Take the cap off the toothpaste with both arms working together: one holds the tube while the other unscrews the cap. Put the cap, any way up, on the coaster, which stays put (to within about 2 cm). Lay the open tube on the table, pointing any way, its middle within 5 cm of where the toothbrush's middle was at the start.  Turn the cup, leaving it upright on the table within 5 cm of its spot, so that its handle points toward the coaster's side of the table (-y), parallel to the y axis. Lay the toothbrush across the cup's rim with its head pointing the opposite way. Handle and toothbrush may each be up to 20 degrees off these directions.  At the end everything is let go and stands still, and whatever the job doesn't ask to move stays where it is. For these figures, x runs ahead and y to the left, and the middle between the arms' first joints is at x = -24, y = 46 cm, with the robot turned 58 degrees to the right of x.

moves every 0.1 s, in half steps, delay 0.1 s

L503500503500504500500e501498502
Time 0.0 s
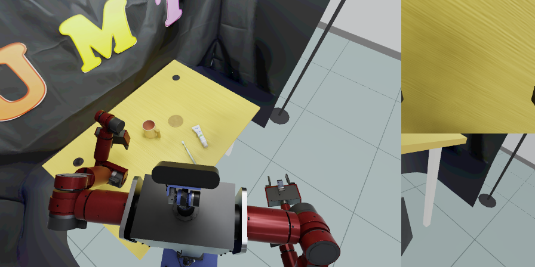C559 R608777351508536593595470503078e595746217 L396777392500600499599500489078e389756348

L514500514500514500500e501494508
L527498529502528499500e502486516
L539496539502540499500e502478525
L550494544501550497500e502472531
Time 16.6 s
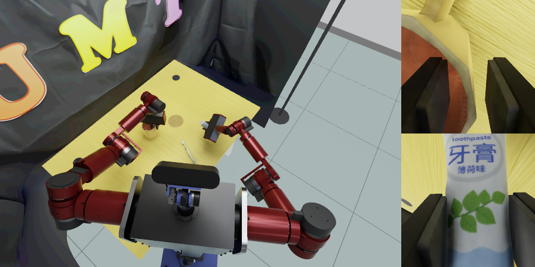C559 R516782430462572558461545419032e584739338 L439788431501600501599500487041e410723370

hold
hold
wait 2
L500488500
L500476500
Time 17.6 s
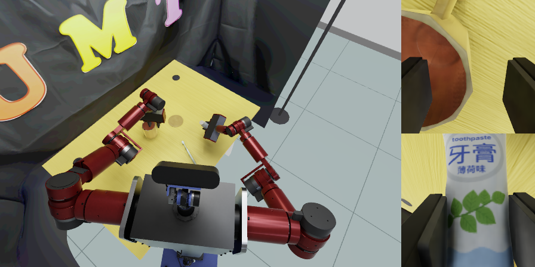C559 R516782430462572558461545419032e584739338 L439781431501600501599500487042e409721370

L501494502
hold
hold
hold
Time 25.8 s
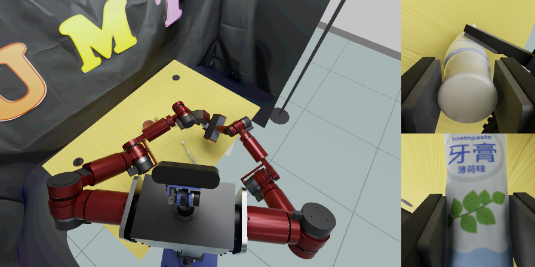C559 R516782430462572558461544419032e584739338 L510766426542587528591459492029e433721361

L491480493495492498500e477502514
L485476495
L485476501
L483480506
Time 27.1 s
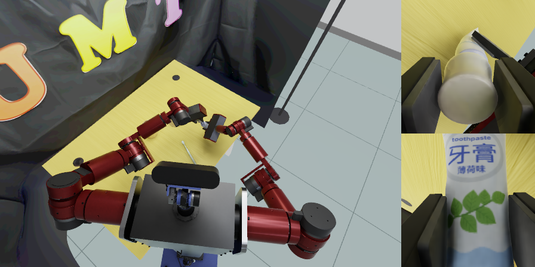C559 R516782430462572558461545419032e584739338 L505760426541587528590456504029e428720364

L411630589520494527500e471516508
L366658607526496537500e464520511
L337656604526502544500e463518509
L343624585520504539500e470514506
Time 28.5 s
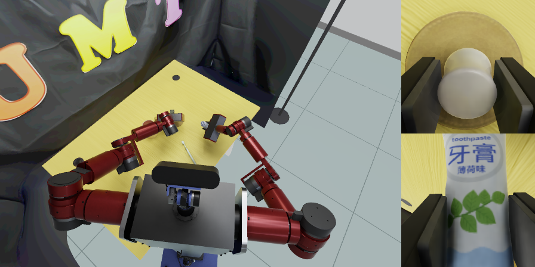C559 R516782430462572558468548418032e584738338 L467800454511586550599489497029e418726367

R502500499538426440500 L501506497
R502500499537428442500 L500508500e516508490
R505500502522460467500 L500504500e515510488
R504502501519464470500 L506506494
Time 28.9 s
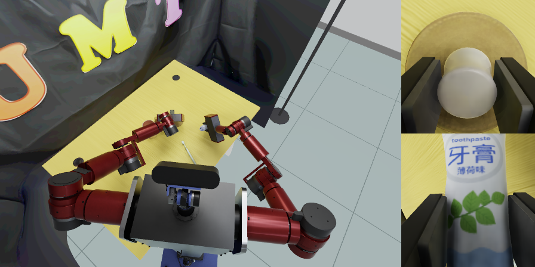C559 R516782430462572558534569436032e586737340 L467801454510586550599490497029e419727366

R500500500527448456500 L501506497
R503500501523454462500 L500506500
R503500501521456465500 L500504500
R503500501526452461500 L502504499
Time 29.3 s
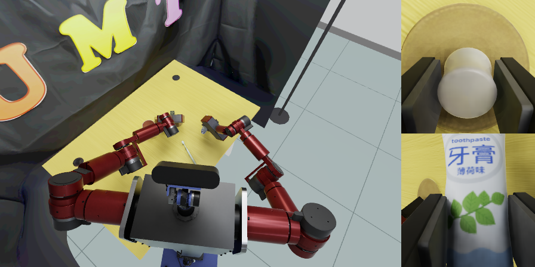C559 R516782430462573557569563464032e587735340 L467802454511586550599489497029e420728365

R501500502526450459500 L501504497
R503500501526450459500e497502499 L501504497
R503500501526450459500e497506497 L500506500e511500496
R497502497525450462500 L500506500
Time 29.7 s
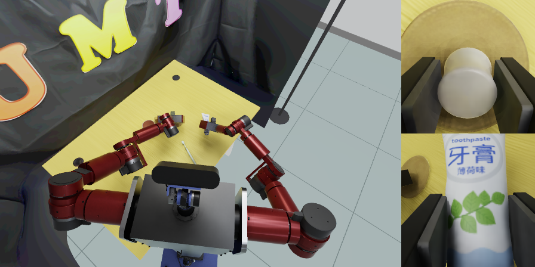C559 R517781431463573557592537513032e588735341 L467803454510586550599490497029e420728365

R500500500525450462500 L503506497
R503500501526450459500 L499504498
R503500501526450459500 L500504500
R501500502514472478500
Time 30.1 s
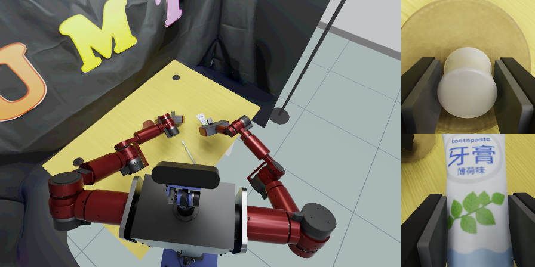C559 R516781431463573557587507548032e588734341 L467804454511586550599489497029e421728364

R501500502502496495500
hold
hold
hold
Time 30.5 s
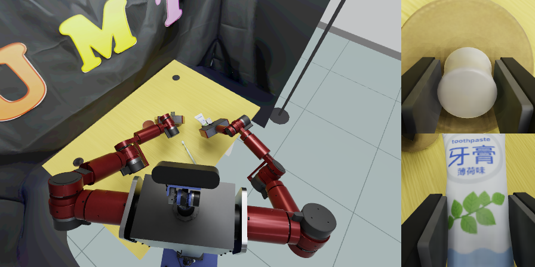C559 R516781431463573557584500554032e588733341 L467804454511586550599489497029e422728364

hold
L500500500500500500514
L500500500500500500511
hold
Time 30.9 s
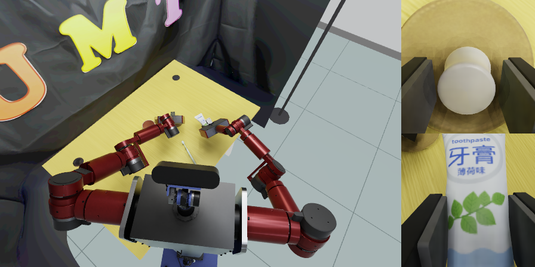C559 R516781431463573557584500554032e588733341 L467804454510586550599489497039e422728364

hold
hold
hold
R504498501 L500496500
R509496501 L500492500
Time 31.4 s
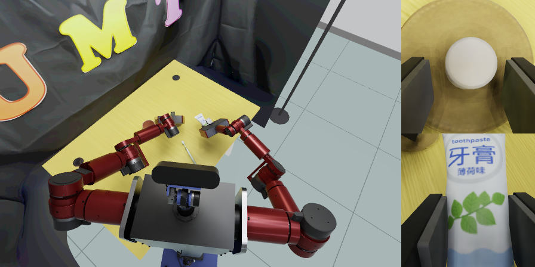C559 R516781431463573557584500554032e589733341 L467804454511586550599489497040e421728364

R511496502 L498490501
R510498503 L498492501
R508498504 L500494500
R508496504 L499494498
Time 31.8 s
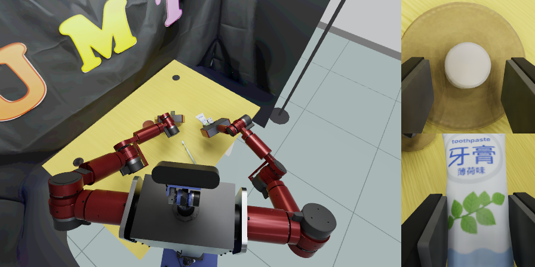C559 R518780432463573557584500554032e590734341 L467802454511586550599489497040e420728365

R507496502e497514492 L498494501
R507498502e495516491 L498496501
R499500498 L500494500
R504500501 L498496501
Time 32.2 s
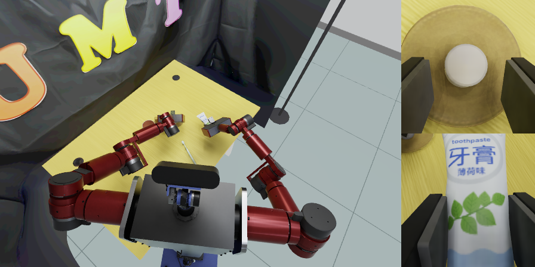C559 R519780432464573557584500554032e590735341 L467800453511586550599489497040e420729365

R505498502 L498496501
R505498502 L498496501
R504498501 L498496501
R504498501 L498496501
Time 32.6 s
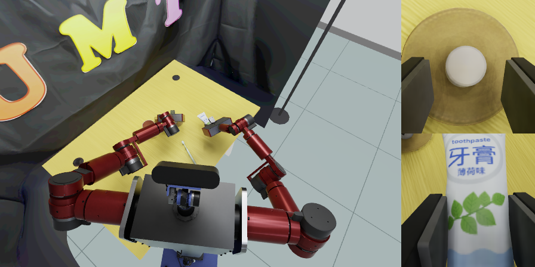C559 R520779432464573557584500554032e590735341 L467799454511586550599489497040e419729365

R505500502e496510495 L500496500
R505500502e495512493 L500496500
R501498497 L498496501
R504498501 L498496501
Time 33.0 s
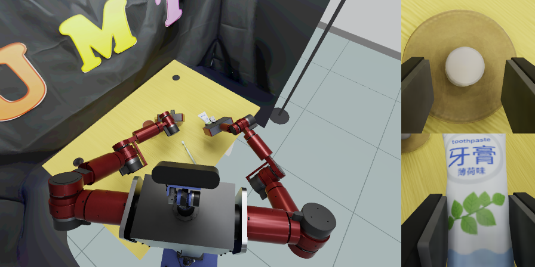C559 R521779433464573557584500554032e590736340 L467799453511586550599489497040e419729365

R505500502 L498496501
hold
hold
hold
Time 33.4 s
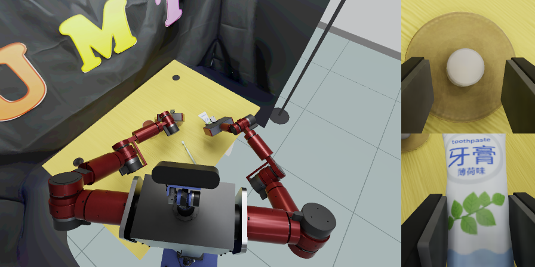C559 R522779433464573557584500554032e590736340 L467798454511586550599489497040e420729365

hold
L507502489496498499500e506498498
L525508457486488496500e517498494
L548512419476476492500e530502487
L564512388466470489500e536504481
L575506363462466490500e543504478
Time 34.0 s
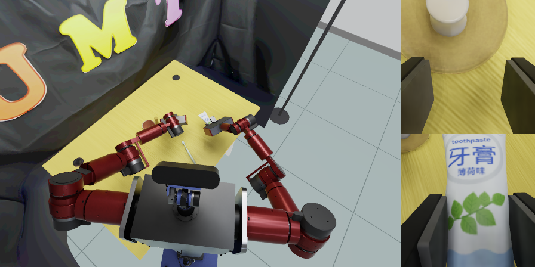C559 R522779433464573557584500554032e590737340 L473800441508592538598486513040e423729363

L574494349459466493500e546504475
L566486350461470497500e544500474
L554480366466474501500e541498477
L537478394474480505500e533496480
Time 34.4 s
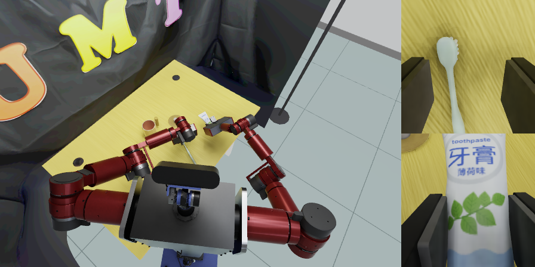C559 R522779433464573557584500554032e590737340 L486799410504599511591492541040e432729358

L524484436484490503500e519498489
L513494476e507500495
L502498495
hold
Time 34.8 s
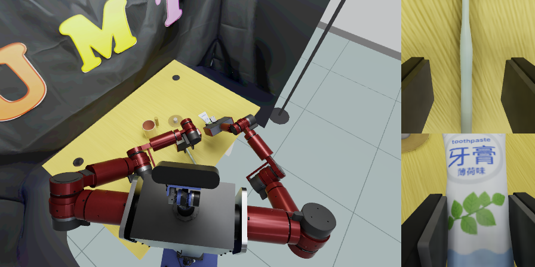C559 R522779433464573557584500554032e590737340 L490796399502600502588498547040e436728356

hold
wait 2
L500508500502498499495
L500516500502498499495
L499520498500500500491
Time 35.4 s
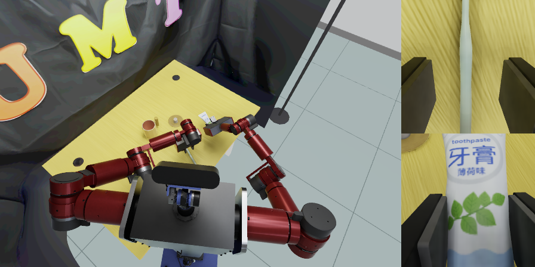C559 R522779433464573557584500554032e590737340 L490798399502600503588497548037e436729356

L499518498498500501491
L501514497498500501492
L501512497500502500495
L502510499
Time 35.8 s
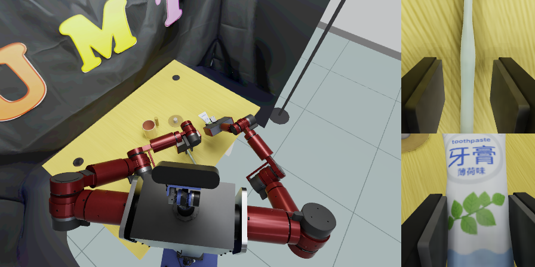C559 R522779433464573557584500554032e590737340 L490801398502600502588498548027e436729355

L500510500
L501508497
L501508497
L502508499
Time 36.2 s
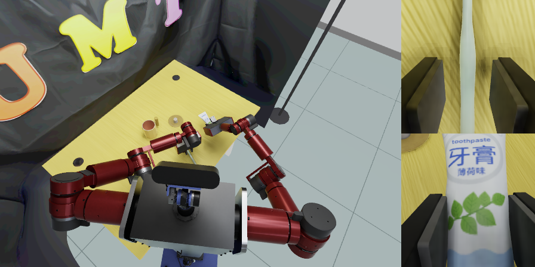C559 R522779433464573557584500554032e590737340 L490803398502600502588497548026e436730355

L500506500
L500506500
L502506499
L501504497
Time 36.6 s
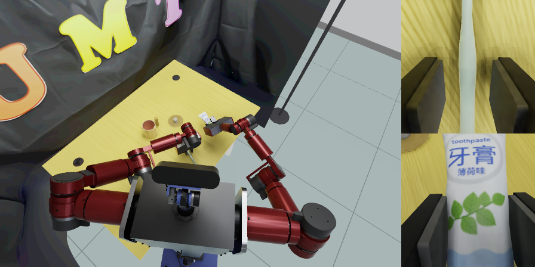C559 R522779433464573557584500554032e590737340 L490805398502600502588498548026e437730355

L501504497
L500506500
L500506500
hold
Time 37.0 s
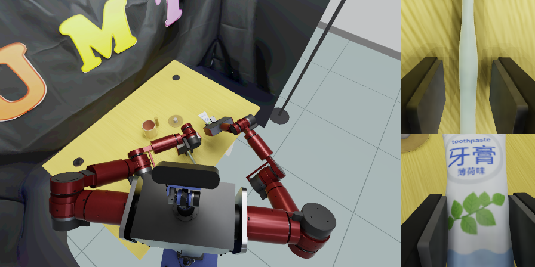C559 R522779433464573557584500554032e590737340 L490806398502600502588498548026e437730355

L502504499
L500504500
L499504498
L502504499
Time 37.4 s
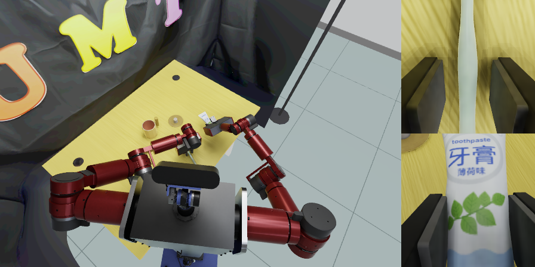C559 R522779433464573557584500554032e590737340 L490807398502600502588497548026e437730354

L500506500
hold
hold
hold
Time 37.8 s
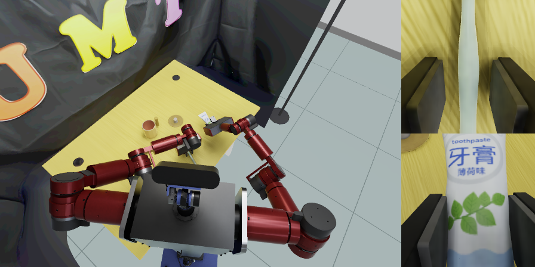C559 R522779433464573557584500554032e590737340 L490807398502600502588497548026e437730354

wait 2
L500500500500498500495
L500500500500498500495
L502500499500500500491
L502500499500500500491
L500500500500500500492
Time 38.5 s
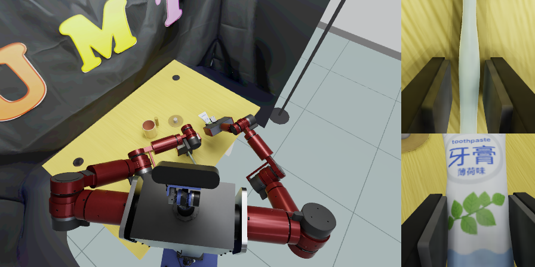C559 R522779433464573557584500554032e590737340 L490808398502600502588498548016e437730354

L500500500500500500493
L500500500500500500495
L500500500500500500495
L500500500500500500495
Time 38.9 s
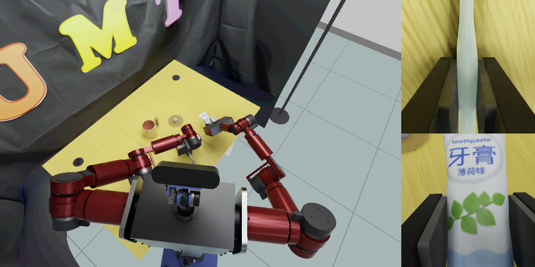C559 R522779433464573557584500554032e590737340 L490807398502600502588497548010e437730354

L500500500500500500495
L500488500500500500506
L500476500
L500472500
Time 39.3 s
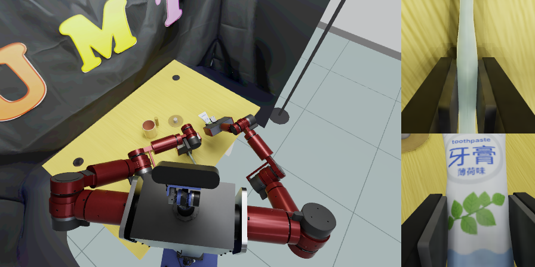C559 R522779433464573557584500554032e590737340 L490805398502600502588498548010e437730355

L501472502
L501472502
L501472502
L500476500
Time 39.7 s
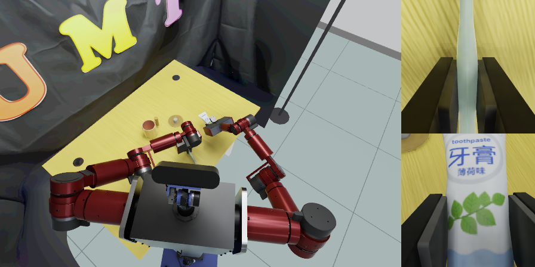C559 R522779433464573557584500554032e590737340 L490800398502600502588498548010e436729355

L500476500
L501474502
L501472502
L501472502
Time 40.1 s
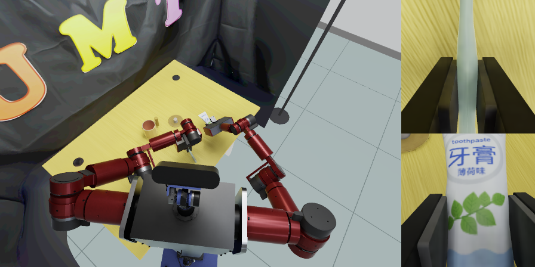C559 R522779433464573557584500554032e590737340 L490794398502600502588498548010e436728356

L500472500e491490512
L500470500e489488512
L498474505
L499488503
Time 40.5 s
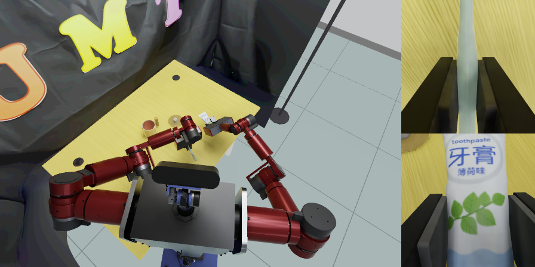C559 R522779433464573557584500554032e590737340 L490788398502600502588498548010e435726358

hold
hold
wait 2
L498498505499496498500e498502501
L490494514501486497500e494502502
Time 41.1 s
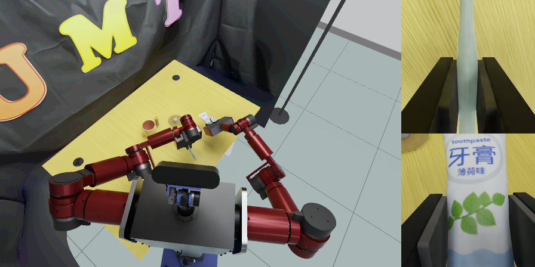C559 R522779433464573557584500554032e590737340 L490787398502600502587497549010e434726358

L480490528501472497500e489502506
L466486542501458497500e487502507
L455482552502446495500e483504506
L444480558502438493500e477508508
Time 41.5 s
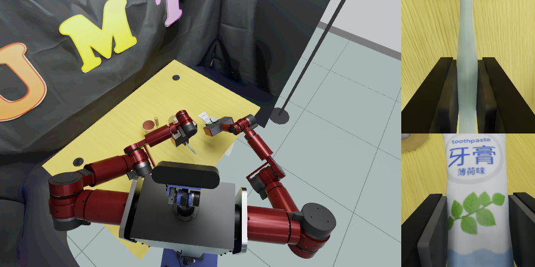C559 R522779433464573557584500554032e590737340 L483784407504600504568494573010e432727359

L431480563502430493500e477506508
L419478565502422493500e475504509
L409480562500418494500e475504509
L404484557500416494500e477502508
